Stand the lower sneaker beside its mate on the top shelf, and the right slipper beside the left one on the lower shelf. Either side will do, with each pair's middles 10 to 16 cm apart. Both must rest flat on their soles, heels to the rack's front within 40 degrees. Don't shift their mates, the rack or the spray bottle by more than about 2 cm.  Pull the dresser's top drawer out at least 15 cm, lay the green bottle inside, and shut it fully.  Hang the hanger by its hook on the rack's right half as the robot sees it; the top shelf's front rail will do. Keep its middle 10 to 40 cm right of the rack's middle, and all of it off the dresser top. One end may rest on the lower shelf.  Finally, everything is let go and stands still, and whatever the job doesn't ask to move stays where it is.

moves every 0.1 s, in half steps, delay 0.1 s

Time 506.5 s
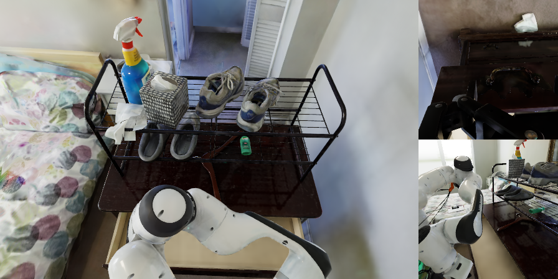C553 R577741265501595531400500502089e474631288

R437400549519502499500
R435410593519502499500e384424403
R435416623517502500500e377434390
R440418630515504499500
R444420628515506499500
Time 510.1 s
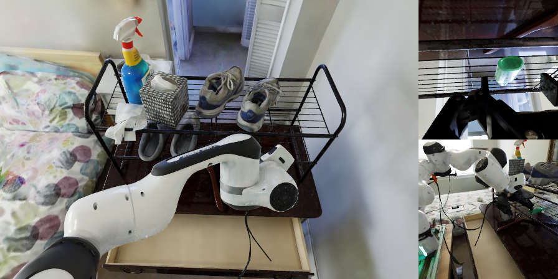C553 R545676362497567574400500497063e445610256

R488514526497518499500
R490516530497522499500
R494522545497520497500
R498528556499516496500
R506532562499514496500
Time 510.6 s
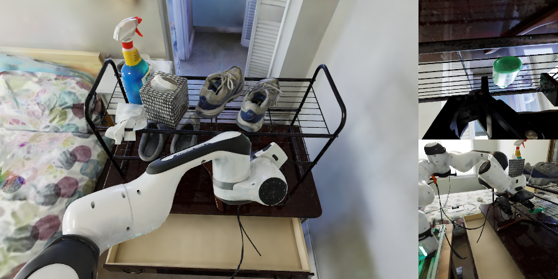C553 R542679368500567574400498502063e444612256

R515536563499512496500
R521532550498510494500
R521526539498510494500
R518518525498510494500
R513510517499508496500
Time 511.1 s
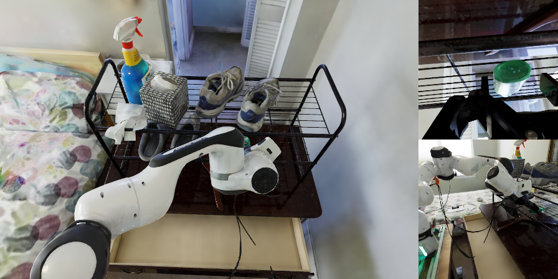C553 R542685377502567574400498504063e446616262

R508504510499508496500
R508502505499508496500
R508500503499508496500
R510500503499508496500
R510500503499508496460
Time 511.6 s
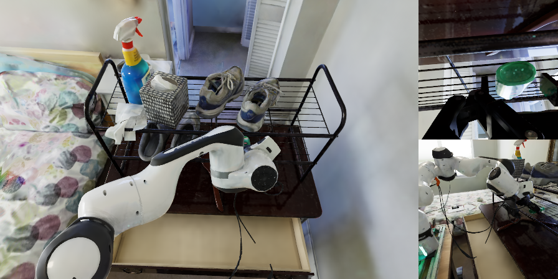C553 R543686378502567574400499504063e447618264

R507502502499506496460
R504502500499504496460
R502502499499502498460
R499500498499502498460
R499500496500500500460
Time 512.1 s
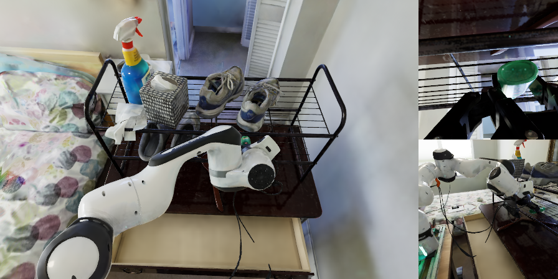C553 R544686379506568573400500507040e446620264

R499500496500500500460
R497500497
R497500497
R497500497
R497500497
R497500497
R497500497
R499500496
R499500496
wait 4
R499478479
R497456463
R502436426498506501490
R504422398496510501490
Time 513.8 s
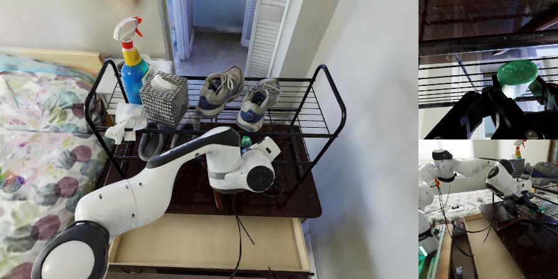C553 R545684376508568573400502509039e444619261

R506428376493512505490
R508442364493512505490
R514478362491508505490
R519510364489504506490
R525548369486500508490
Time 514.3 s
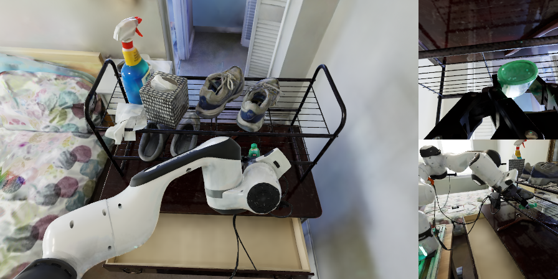C553 R548673354515570570402504517039e438614248

R530570375485494506490
R533582378485490506490
R534586380485488506490
R535588384487488505490
R537590388487488505490
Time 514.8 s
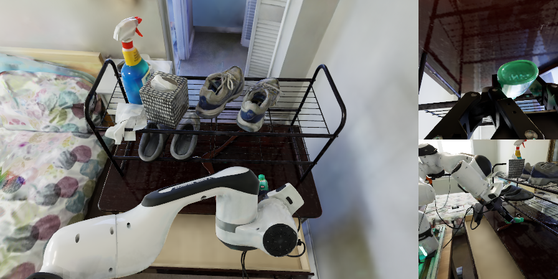C553 R554687328513577563402503517039e438611245

R537590390487490505490e549462550
R537590394489490504490e559462559
R536592399489488504490
R535594406491488505490
R536604425491488505490
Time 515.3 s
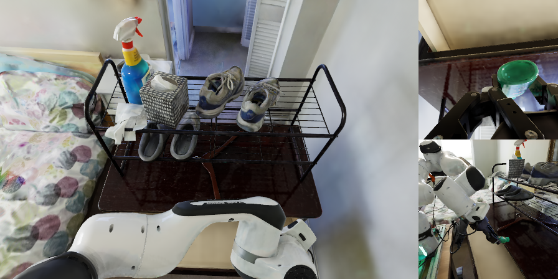C553 R561704304510584554401504513039e444608253

R537614441489488506490
R537628467488488507490
R538638488488486507490e623528622
R534634511491486505490e615542611
R533626524493488505490
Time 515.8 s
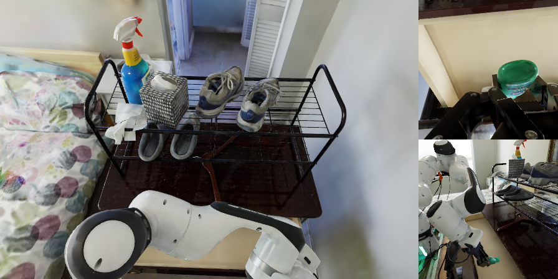C553 R567727290505589544400502508039e459610271

R527604537499490503490
R523590543500492500490
R518574542501494497490
R516564537501494497490
R516546530501494497490
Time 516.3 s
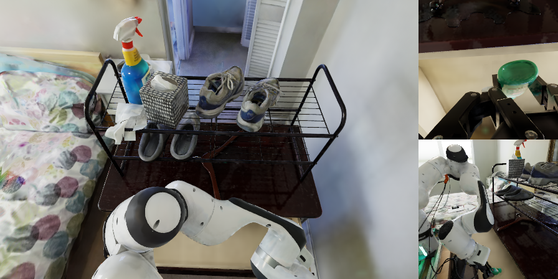C553 R569745293501590543400499505039e471618283

R518534525
R519520521
R518514519
R515510518
R513510518
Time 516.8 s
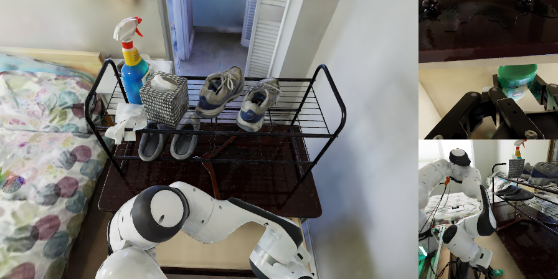C553 R569750294501591542400500504038e472622284

R513510517
R513510517
R511508513
R508506510
R504502505
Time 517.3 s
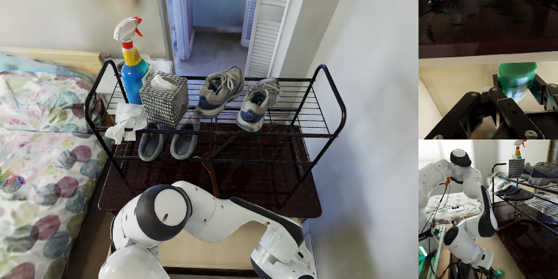C553 R571751296502590543400500503038e473623285

hold
hold
R496498500
R496498500
R496498500
R496498500
R496498500
R496498500
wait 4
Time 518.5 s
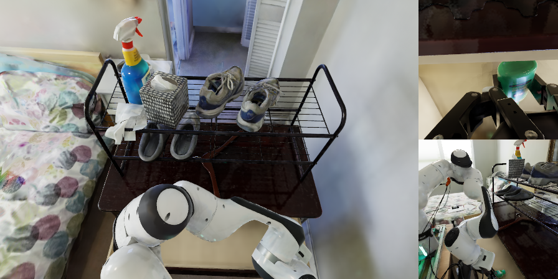C553 R571751297501590543400500502038e474624286

hold
hold
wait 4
R503498501500502500524
R503498501500502500524
R503498501500502500524
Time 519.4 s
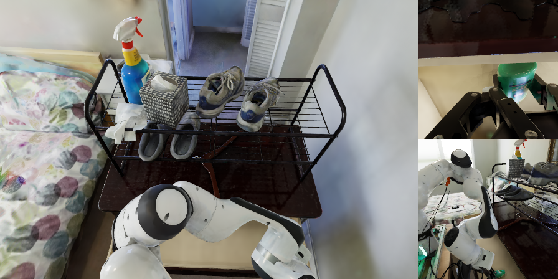C553 R570751296501590543400500502041e473624286

R503498501500502500517
R503498501500500500508
hold
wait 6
R499470487
R500438472
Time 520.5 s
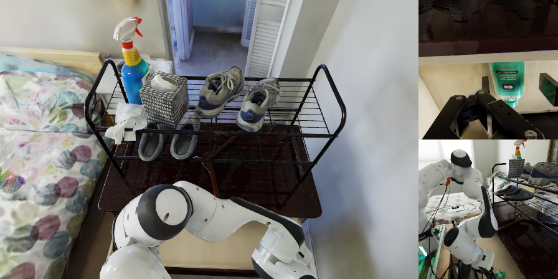C553 R571751296501590543400500502061e473623285

R508400459494502502500
R509378452494502507500
R502396437497502508500
R495426425498502507500
R492454411500502506500
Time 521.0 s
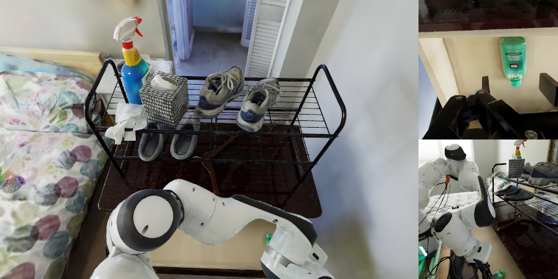C553 R576733288503592539400502503061e470616282

R488478430
R490490429499498503494
R492496424498496501494
R497500420496496501494
R501524423496496501477
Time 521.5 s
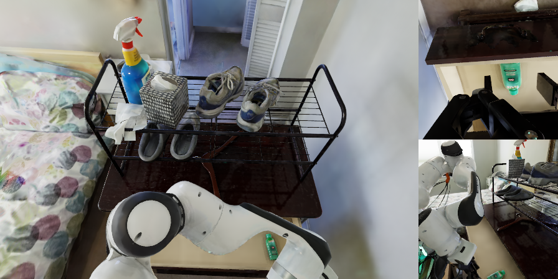C553 R576729274503593537400501506056e472613281

R504550430496494501478e572506533
R503558445497494503481e575510534
R503576463499494503461
R506586481501494502470
R505598492501494502471
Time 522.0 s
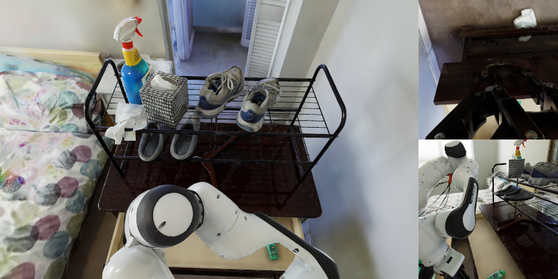C553 R576737262502594534400501505027e481614285

R507576497498496501482
R511558507497496499488
R513544517
R513530540499496496500e483540511
R512520555e472532504
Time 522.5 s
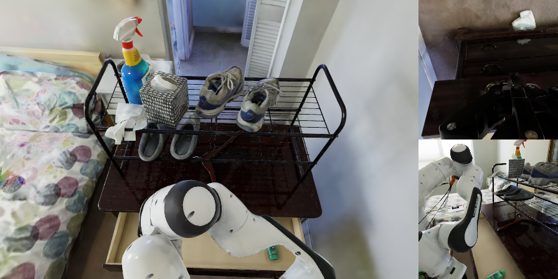C553 R575747264500594534400499504000e487619289

R511514575501498497500
R510510588503498497500
R506510579503500497500
R509510597510500498500
R509508608515500499500
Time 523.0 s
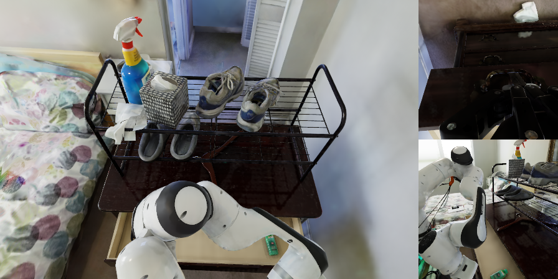C553 R576748274500593536400499503000e484621288

R509508614518500497500
R507506621519500499500
R506504624521500499500
R506504624521500499500e496506501
R506502624521502499500e496506501
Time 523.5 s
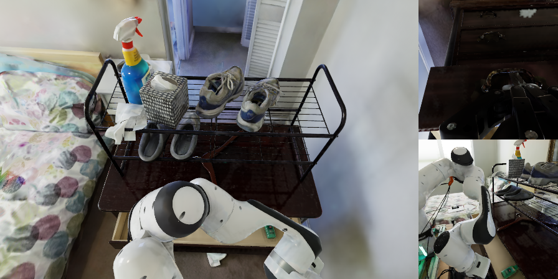C553 R577748291500590545400500502000e482621288

R506502624521502499500
R506500622519502499500
R507502619516500498500
R506502613515500499500
R506504600512500498500
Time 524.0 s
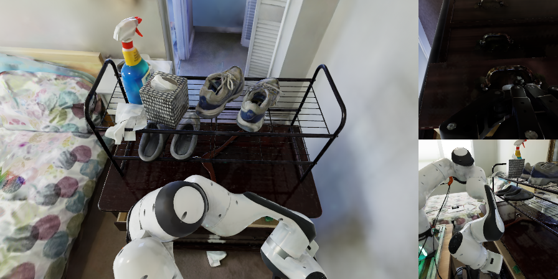C553 R577748309501584554400500502000e482622288

R508504583510502498500
R507506568508502499500
R509508557
R508508550e498522505
R509510546e496524506
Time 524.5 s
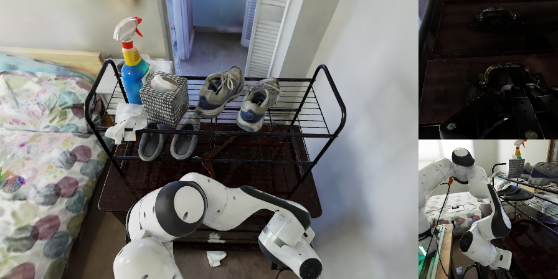C553 R577747321501582558400499502000e481622288

R508510544
R508510544
R508508548
R506506555
R504506556
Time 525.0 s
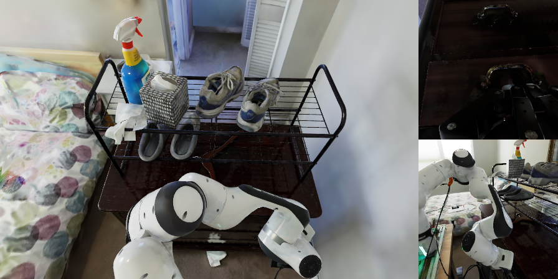C553 R578748322501582557400499503000e481624289

R504506556
R504504556506498498500
R504504556506498498500
R504504556506498498500
R504504556506498498500
R504504556506498500500
R502504557506498500500
R502504557506498500500
R501500515
R500494472504498499500
R494484438
R487474404499498498500
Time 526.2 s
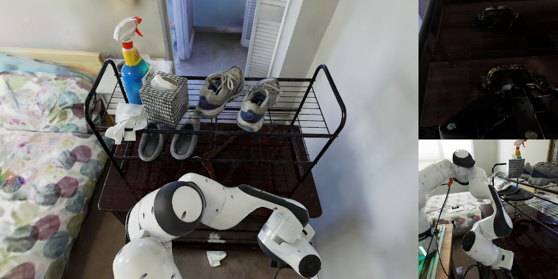C553 R578748321501582557400499503000e480623288

R459440415495496498500
R428412440491494499500
R396390475489492500500
R376380495488494502500
R369392511484494504514
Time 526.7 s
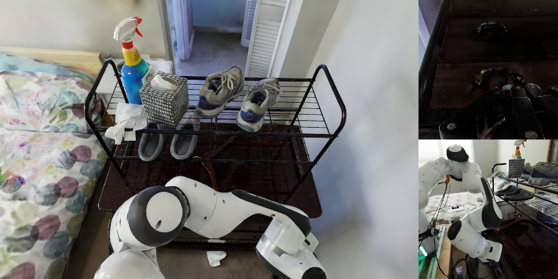C553 R573736309502585552400502501000e471616281

R369406520482494505505
R375428537482492503511
R383442553481490501500
R387458568480490499517
R392464582480488499510
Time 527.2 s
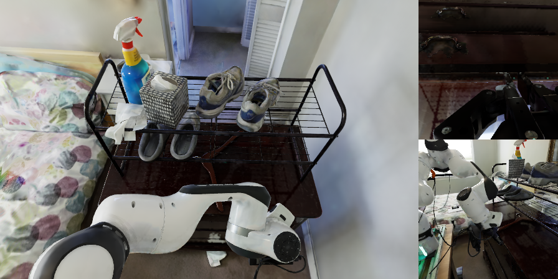C553 R548719317498590543400501495014e451603258

R397468595481488496518
R402466601481486496509
R406466602483486496517
R410466600483488496509
R424470589485490495514
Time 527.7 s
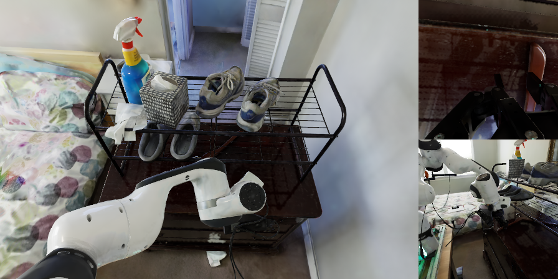C553 R526713334494594532401499485038e445602247

R435478576485490495506
R453488552488492496506
R470498535490494495500
R489506517492498497500
R498510507492500497500
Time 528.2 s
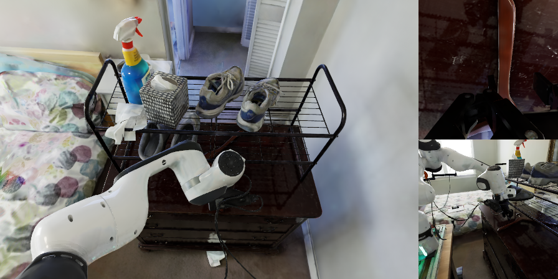C553 R514707346494596527402499480049e444603246

R505512502492500497500
R504512500495500498500
R505510502495500498500
R505510502
R505510502
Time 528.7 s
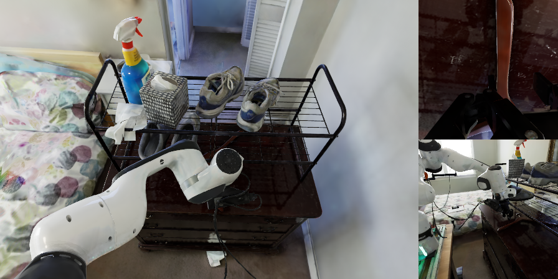C553 R514708347494596526402500480049e443604246

R506508504
R503504503
hold
hold
hold
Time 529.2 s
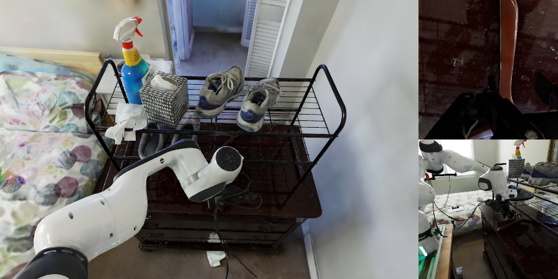C553 R515709347495597524402500480049e443606248

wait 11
R498518505
R498540511
R496558517
R499572526502504499500
R507566529
R513556529
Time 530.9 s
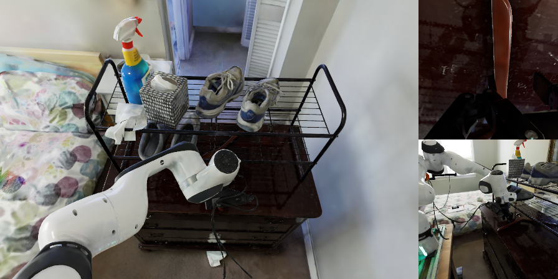C553 R512716347493597523402498481049e443607250

R517542528504500494500
R518534525504500494500
R517526521504500494500
R516520520504498494500
R515516518504498494500
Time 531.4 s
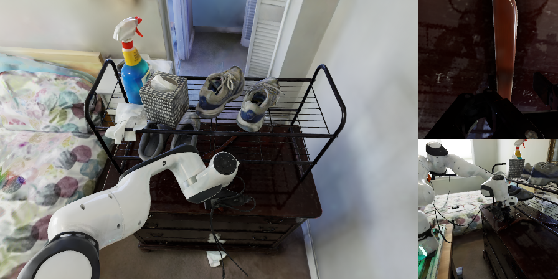C553 R512721349493597523402497482049e443610253

R515514518504498494500
R516512515505498496500
R516512515505500496500
R516512513504500494460
R515512511504498494460
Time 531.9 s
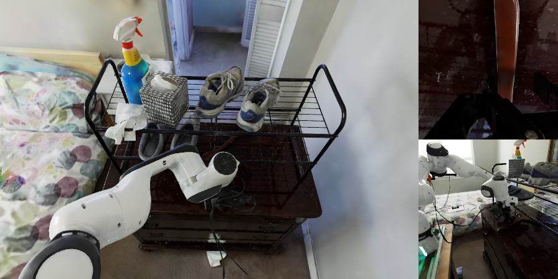C553 R512722350494597523402498482048e443611254

R510510509502498495460
R506506504501498497463
R503500501500500500473
R500498500500500500480
R500498500500500500480
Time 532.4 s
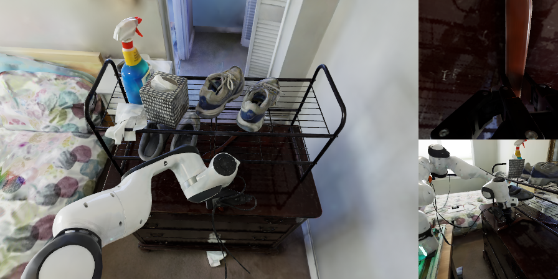C553 R514723351496597524402500481020e442613254

R500498500500500500480
R503474486504502500490
R504448471508504499490
R515436437509506501490
R519430403508508503490
R524442367505510509490
R528454342503512514490
R532464330501514519490
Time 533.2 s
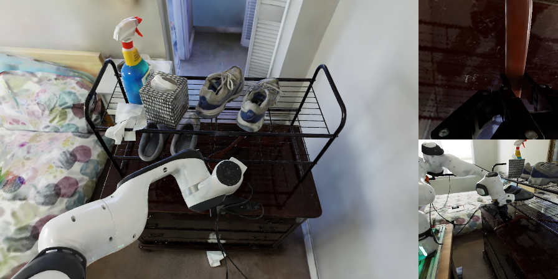C553 R520714341500596528401504486020e440609246

R530472326500512522490
R528474327498512524490
R525478328499512526490
R525474334498512529490
R524472343499514530490
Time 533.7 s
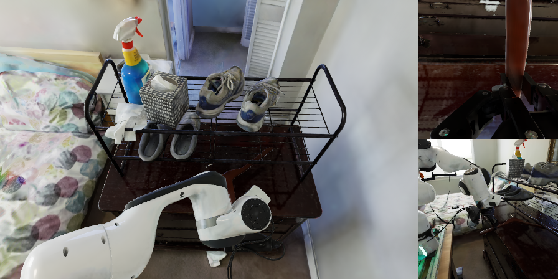C553 R531707314497595530400499495020e441600234

R525466356501516536490
R524462367502518540490e541448489
R527454381504520544490
R530448392505522547490
R531446407509522552490
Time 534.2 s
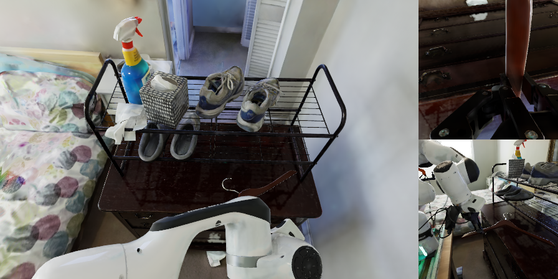C553 R541698290486593533402482507020e445593231

R528444417512522555490
R522448434517518556490
R514452448522514554490
R504460464528506551490e644414514
R493466475534500549490e646416496
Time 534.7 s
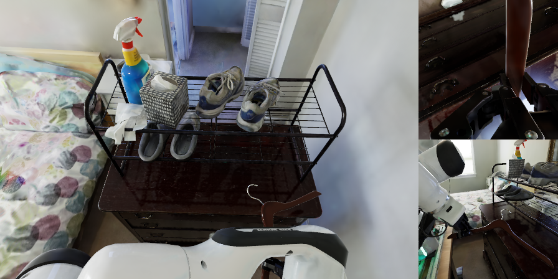C553 R550687276470585544411459518020e460584239

R482474486539494545490
R474480495543490541490
R465484503549486539490
R460488507553482538490
R457488510557480536490
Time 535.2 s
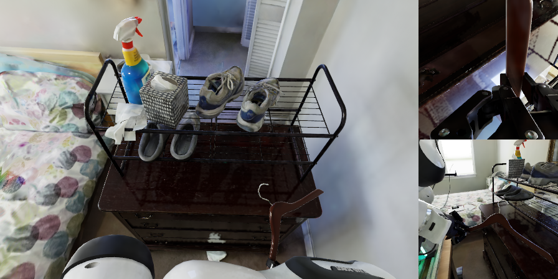C553 R551684274456567560419441506020e481573238

R459488509558480536490
R459486509558482536490
R460486509560482535490
R460484509560482535490
R462482508560480535490
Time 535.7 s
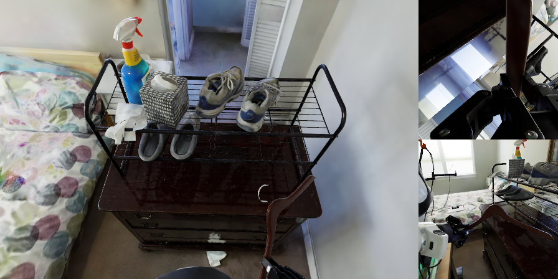C553 R547683276444541572427435480020e506567228

R464482505553482533490
R467482504548484531490
R470482501538486526490
R470482499530488523490
R471482496522488517490
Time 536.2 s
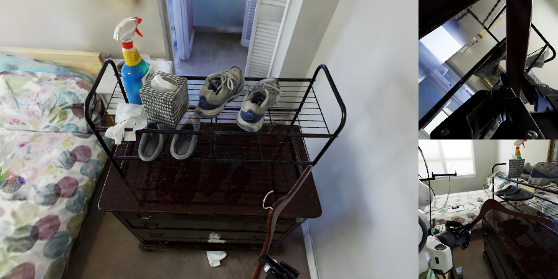C553 R546683278436516575435435459020e529569215

R469482492515490516490
R469482491509490514490
R468482489509490512490
R468484489507490512490
R473488491506494511490
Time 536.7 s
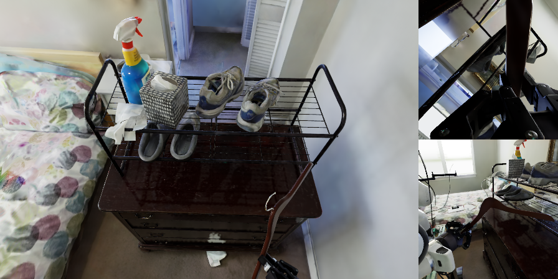C553 R545682278434510574439436454020e534571212

R483494494505496509490
R489498498502498506490
R494500500
hold
hold
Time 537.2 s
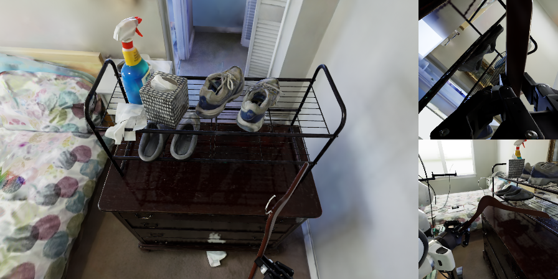C553 R542681277432504573443434451020e537572211

hold
hold
hold
hold
hold
